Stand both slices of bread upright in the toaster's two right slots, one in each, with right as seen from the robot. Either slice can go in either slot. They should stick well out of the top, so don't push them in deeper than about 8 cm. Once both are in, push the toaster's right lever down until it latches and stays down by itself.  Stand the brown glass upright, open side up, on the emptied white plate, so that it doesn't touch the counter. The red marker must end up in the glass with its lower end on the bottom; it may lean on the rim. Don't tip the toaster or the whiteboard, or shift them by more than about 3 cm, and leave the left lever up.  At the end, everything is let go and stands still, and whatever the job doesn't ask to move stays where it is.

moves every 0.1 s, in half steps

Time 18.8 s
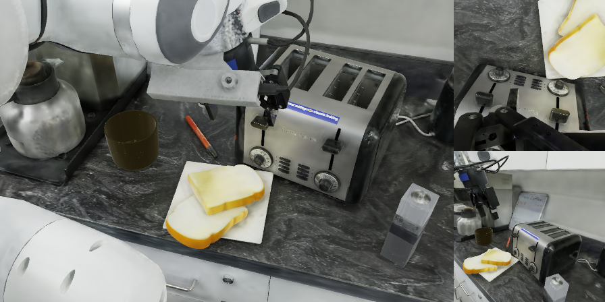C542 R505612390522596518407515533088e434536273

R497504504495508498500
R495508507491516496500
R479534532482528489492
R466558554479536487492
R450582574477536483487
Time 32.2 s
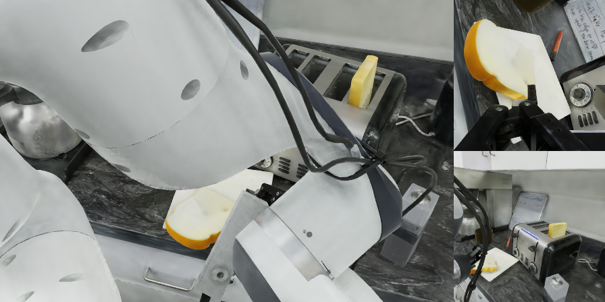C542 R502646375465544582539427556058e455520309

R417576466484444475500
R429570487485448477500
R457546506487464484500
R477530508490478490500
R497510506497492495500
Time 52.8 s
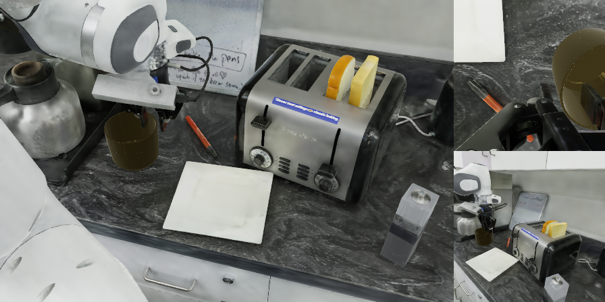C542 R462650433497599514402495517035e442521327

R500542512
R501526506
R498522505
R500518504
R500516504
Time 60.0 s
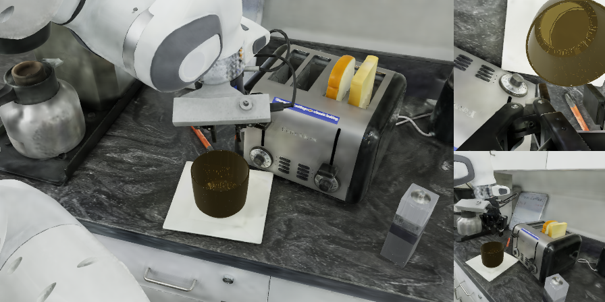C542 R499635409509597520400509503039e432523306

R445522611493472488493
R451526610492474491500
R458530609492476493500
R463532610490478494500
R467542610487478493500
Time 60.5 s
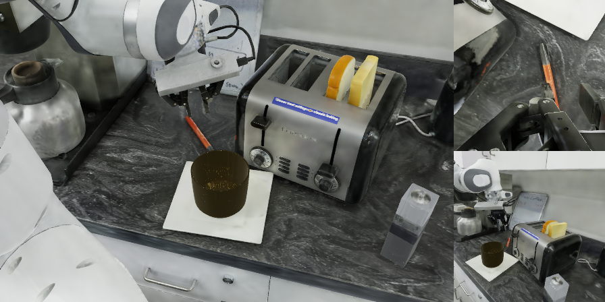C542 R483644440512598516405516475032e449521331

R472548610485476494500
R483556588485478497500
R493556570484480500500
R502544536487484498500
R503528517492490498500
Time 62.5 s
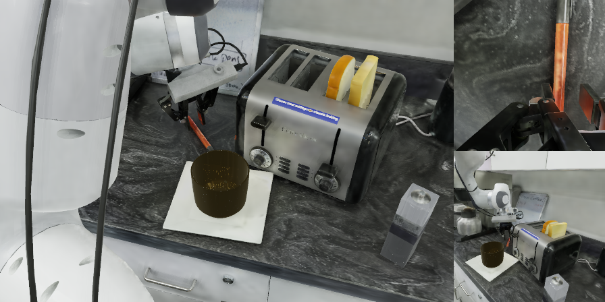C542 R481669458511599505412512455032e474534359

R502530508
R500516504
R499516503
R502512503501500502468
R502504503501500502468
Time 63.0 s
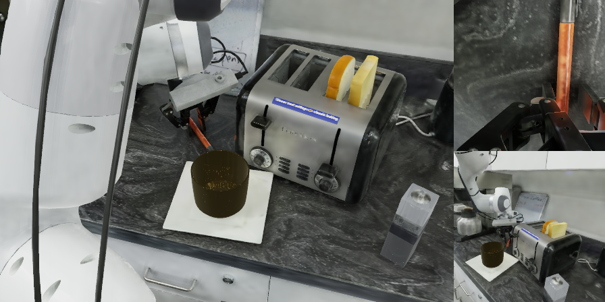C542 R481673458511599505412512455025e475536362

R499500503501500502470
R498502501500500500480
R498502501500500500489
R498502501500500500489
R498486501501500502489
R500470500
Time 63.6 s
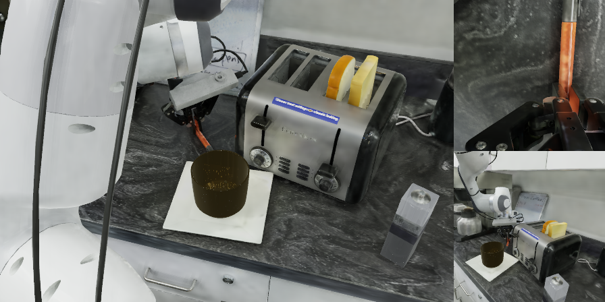C542 R481672459511599506411512455011e475535361

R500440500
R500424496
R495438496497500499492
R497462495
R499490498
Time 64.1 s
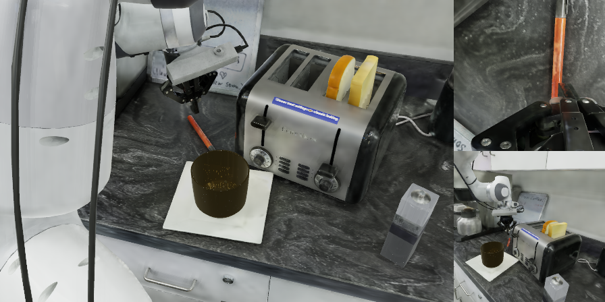C542 R481658458511599505412512455000e470530355

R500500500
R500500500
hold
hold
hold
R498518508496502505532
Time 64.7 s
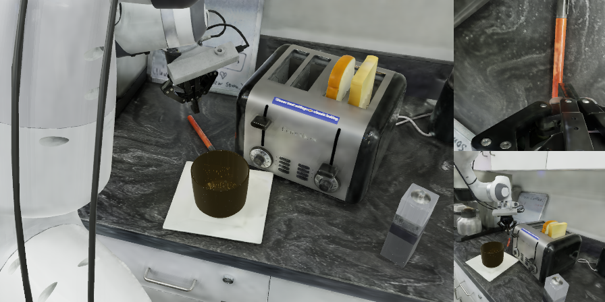C542 R481659458511599505411512455001e471531356

R496534514490502510532
R497556520489502513530
R500560521491502512521
R500544509496500505512
R499528503
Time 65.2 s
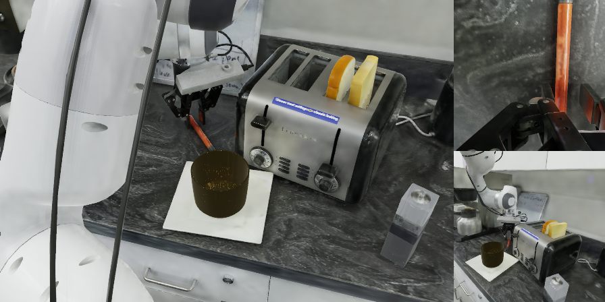C542 R481671462502600497410501456032e478539365

R502514499
R500516500
R503510501500500500468
R502504503500500500468
R502498503502500499470
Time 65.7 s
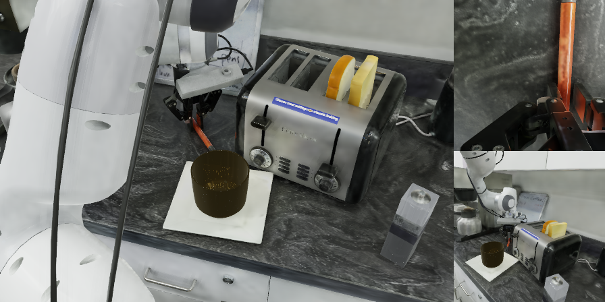C542 R481673462503600497410501456016e479540366

R500500500500500500480
R500502500500500500488
R502500499500500500489
R502484499500500500489
R502470499
R499440498
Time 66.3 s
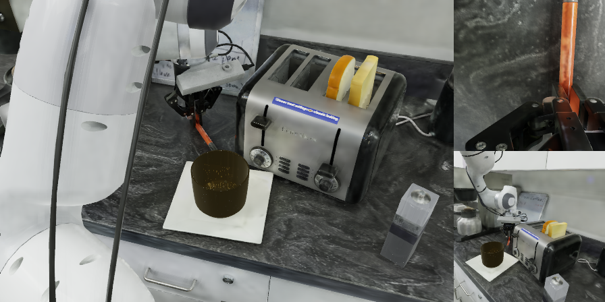C542 R481669462503600498410502456011e478539364

R498424497
R498436497
R500460496
R497490499
hold
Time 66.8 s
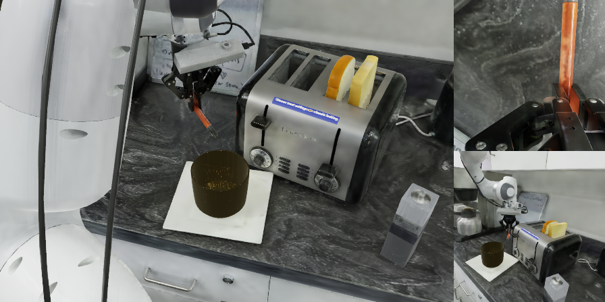C542 R481659461503600497410502456011e474534359

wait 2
R501488497508500498490
R501480497514500497490
R501456474528496496490
R499440457535494497490
R505434442533496498490
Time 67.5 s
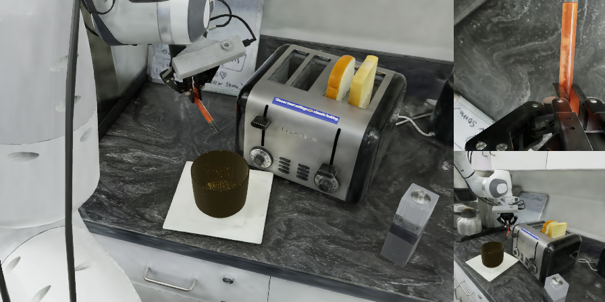C542 R482649457506598518412513455011e464526346

R500442443527496499490
R500446454523494503490
R505448451520494503490
R505442442522492506490
R503436436524492507490
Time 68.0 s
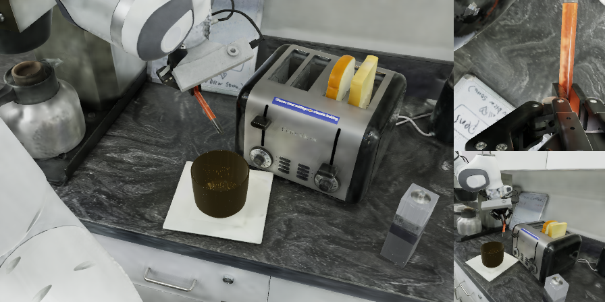C542 R482636446503594535413520454011e444521327

R509428417530490513490
R509422410532486516490
R512424406535482526490
R515432407535482531490
R517460424534484536490
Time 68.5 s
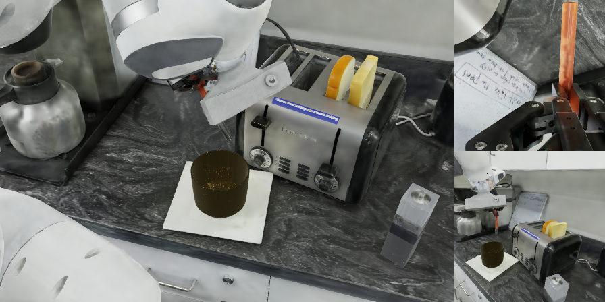C542 R486616424481578559416518450011e434526294

R516482438531484540490
R513512461527486540490
R514524476525488541490
R507528492517492530490
R508522498511496519490
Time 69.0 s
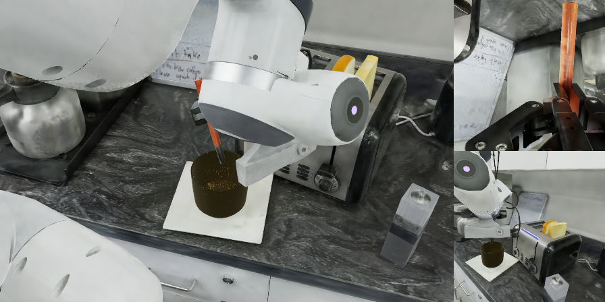C542 R489619413451550571418501443011e446523295

R501506502504498507490
hold
hold
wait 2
R503516496496500497490
R503532494494500494490
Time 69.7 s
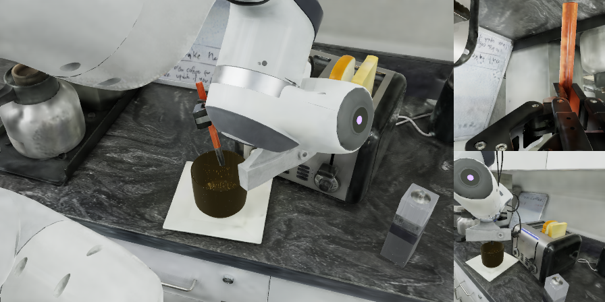C542 R489621413450549571418500442011e449522298

R506556490495500496490
R507568492
R511574491
R511572491
R509558492
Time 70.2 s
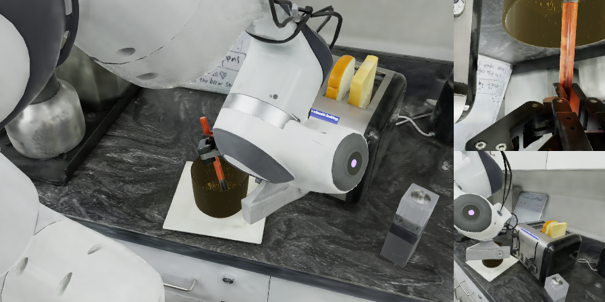C542 R491638409451551570418500442011e457520308

R509548495
R506530499
R504520500
R503506501500500500525
R500502500500500500525
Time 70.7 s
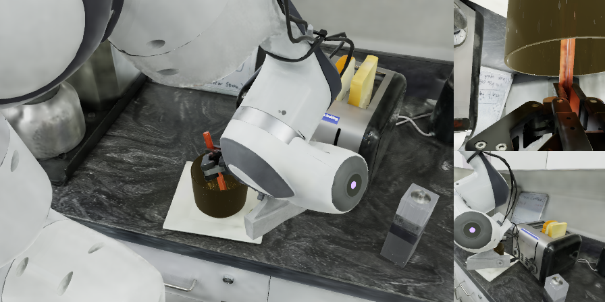C542 R492644409451551570418500442011e461520315

R500500500500500500525
R500500500500500500516
R500500500500500500508
hold
hold
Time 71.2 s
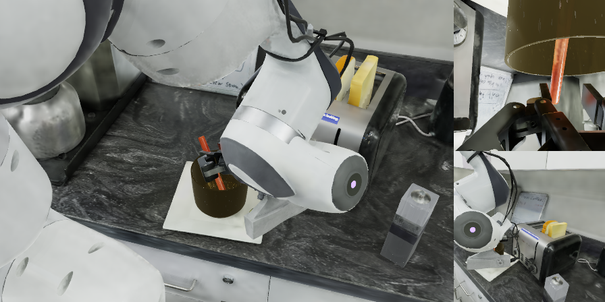C542 R492644409451551570418500442036e461520315

R506494490
R514486481
R524472466
R528464457
R530464451498502517533
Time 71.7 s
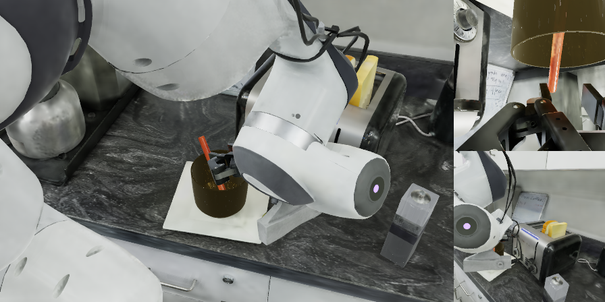C542 R497638402450551570418499443037e458520309

R530464451493502533533
R537466447498498513540
R542466449502496483540
R521468463504500479532
R509480472503500485524
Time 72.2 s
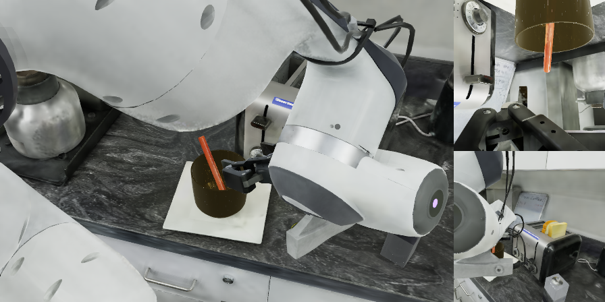C542 R505629390450550571418499443077e454521302

R503500489501498493515
R502502499499500498506
hold
hold
hold
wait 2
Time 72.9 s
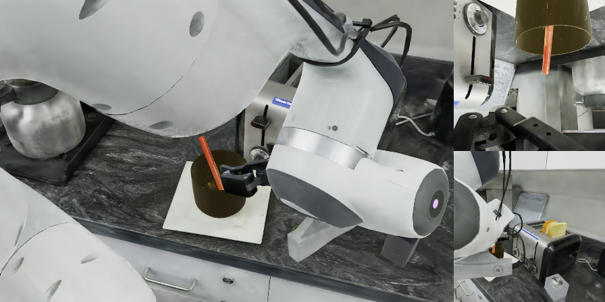C542 R505630389451551570418500443088e453522301

hold
hold
hold
hold
hold
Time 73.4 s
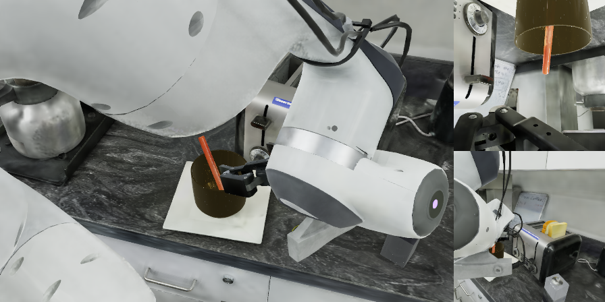C542 R505630389451551570418500443088e453522301

hold
hold
hold
hold
hold
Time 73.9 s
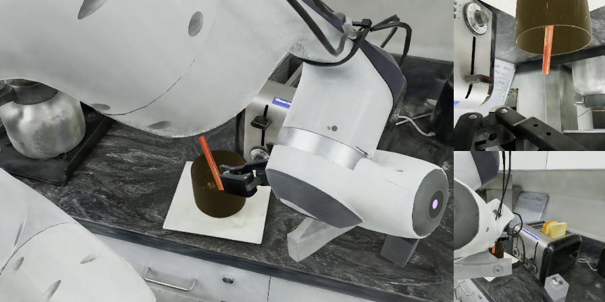C542 R505630389451551570418500443088e453522301

done
